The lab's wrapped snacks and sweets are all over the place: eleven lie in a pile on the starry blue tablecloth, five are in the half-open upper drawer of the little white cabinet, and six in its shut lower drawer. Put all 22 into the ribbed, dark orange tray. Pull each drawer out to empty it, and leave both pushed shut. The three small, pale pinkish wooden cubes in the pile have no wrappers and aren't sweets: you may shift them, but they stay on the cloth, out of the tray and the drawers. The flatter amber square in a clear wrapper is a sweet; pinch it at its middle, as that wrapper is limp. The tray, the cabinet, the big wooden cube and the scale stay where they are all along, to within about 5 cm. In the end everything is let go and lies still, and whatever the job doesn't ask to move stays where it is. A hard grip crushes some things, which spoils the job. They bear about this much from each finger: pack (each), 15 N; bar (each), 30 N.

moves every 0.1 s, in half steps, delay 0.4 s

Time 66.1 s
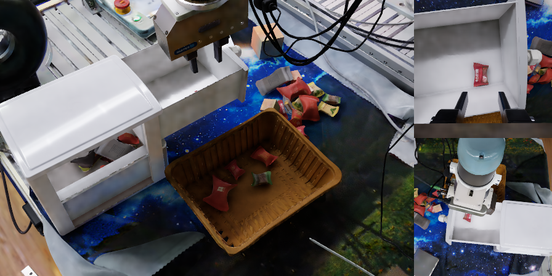C553 R501630393507600505412508453041

R504636501
R504622501
R504602501
R504568501
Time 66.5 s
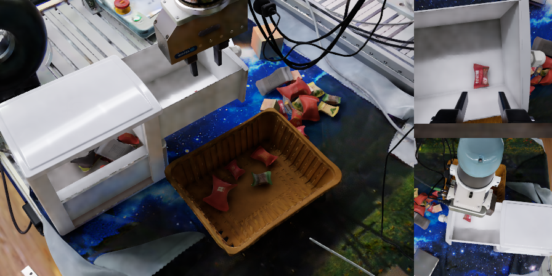C553 R501634393507600504412508452041

R504540501
R502522502
R502510500
R500504500
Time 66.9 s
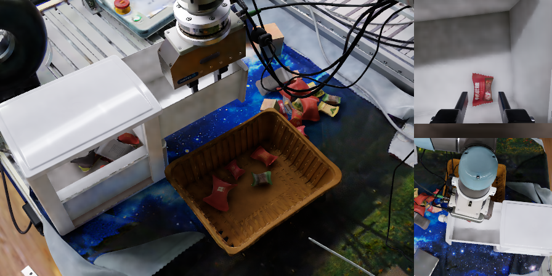C553 R502648393507600504412508452041

hold
hold
hold
R500498500500500500494
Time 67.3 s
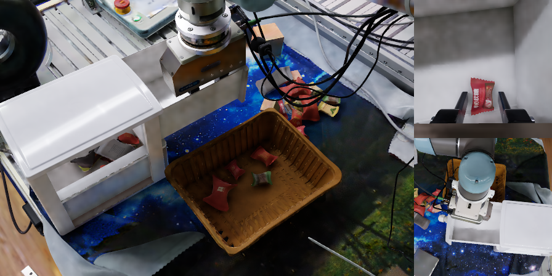C553 R502652394507600504412508452041

R500496500500500500494
R500496500500500500488
R500496500500500500488
R500498500502500500488
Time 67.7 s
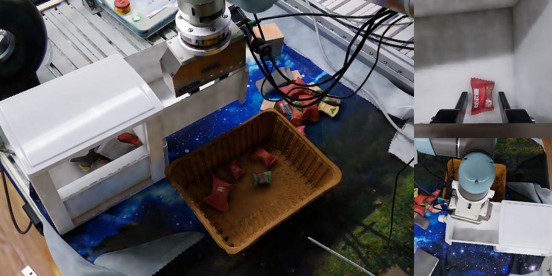C553 R502652394507600504412508452041

R500498500502500500488
R500500500502500500488
R498500500500500500488
R500500500500500500488
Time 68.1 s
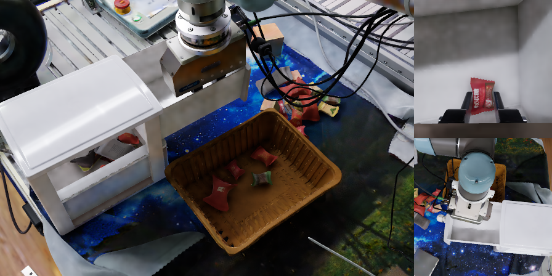C553 R502652394507600504412508452027

R500500500500500500494
R500500500500500500494
R500500500500500500494
R500500500500500500504
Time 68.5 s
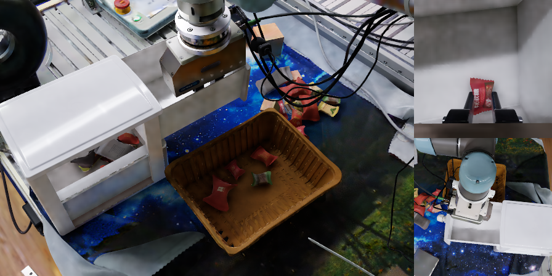C553 R502652394507600505412509453022

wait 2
R498468498
R495434497
R495392497
R494358499
R499324496498500502500
R503298493
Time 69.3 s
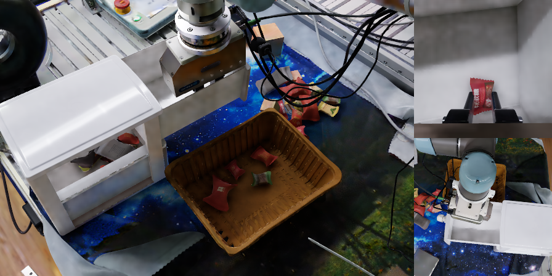C553 R502652394507600505412509453022

R516316477497500505500
R529340462497500507500
R553422427497500507500
R574496398497500507500
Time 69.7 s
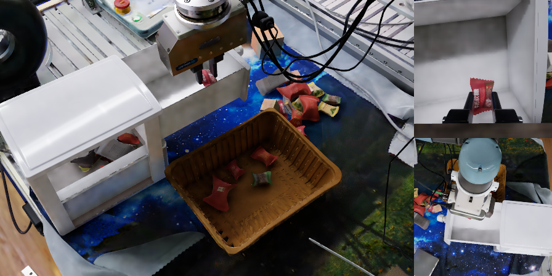C553 R501636393507600505412509453022

R593574372497500507500
R607632355
R611656348
R613666346497500505500
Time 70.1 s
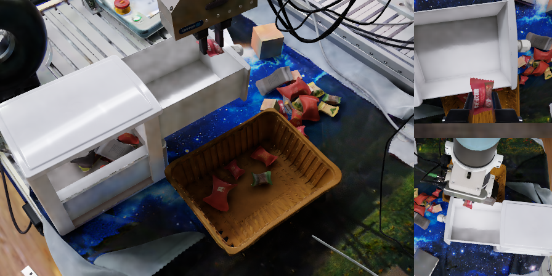C553 R504617389505600503412506452022

R610668351
R605670356497500505500
R589682379
R574692398497500505500
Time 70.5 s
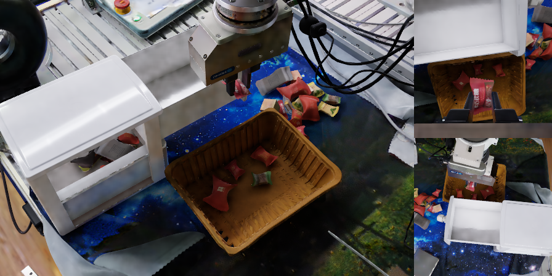C553 R516629372503600502412504452022

R547690436
R524684467
R508642488
R500602500
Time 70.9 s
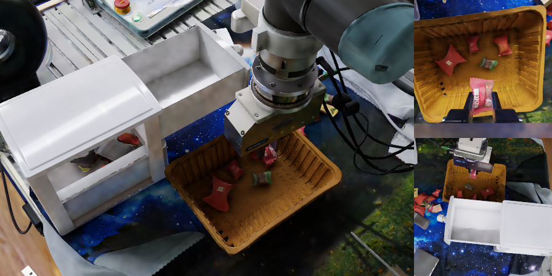C553 R529650355501600501412502452022

R498562502
R498534502
R498518502
R500508502
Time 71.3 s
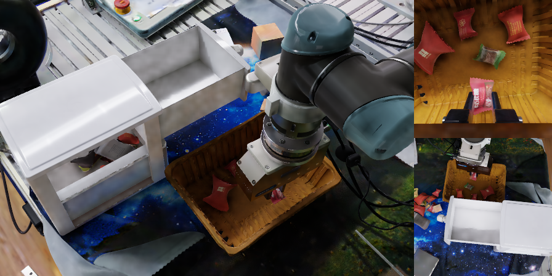C553 R533671350500600501412501452022

R500504500500500500514
R500500500500500500512
R500498500500500500509
hold
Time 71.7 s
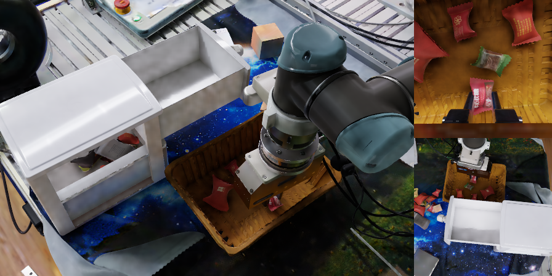C553 R532677350500600501412500452022

hold
hold
hold
hold
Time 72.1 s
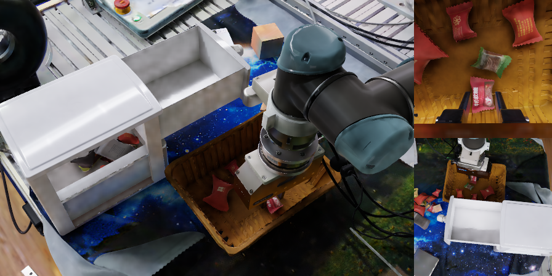C553 R532677350500600501412500452033

hold
hold
hold
hold
hold
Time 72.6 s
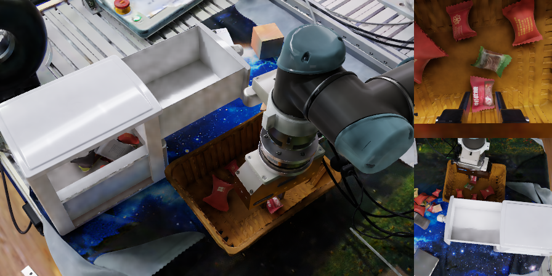C553 R533677350500600500412500452033

hold
R500464500500502500500
R500424500498504500500
R500368498493518497500
R502322498487530494500
R502286500478550492500
R502262500469568490500
R500268520462584491500
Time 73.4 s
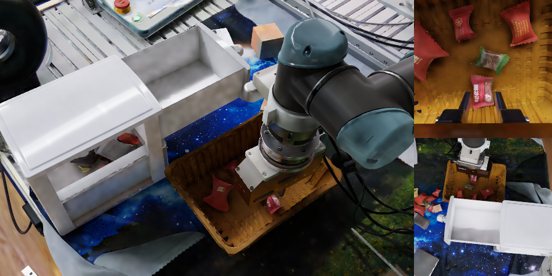C553 R532673350500600500412500453033

R498282541456596492500
R494334597450604495494
R490384649449610500494
R487444696450608506488
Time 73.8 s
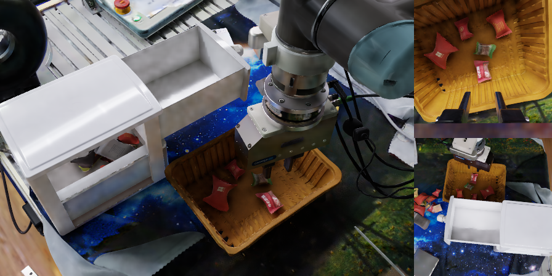C553 R532649351502600492405500470033

R485488729453604511488
R483510742456598517488
R484520745461594520489
R485520741465586521491
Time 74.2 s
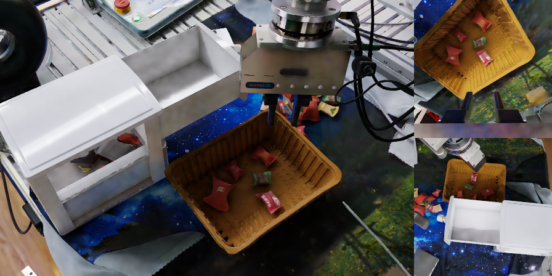C553 R531629358498597476400500506028

R487518737470580522493
R487522718476568521495
R490528700479558518500
R489544643487544515500
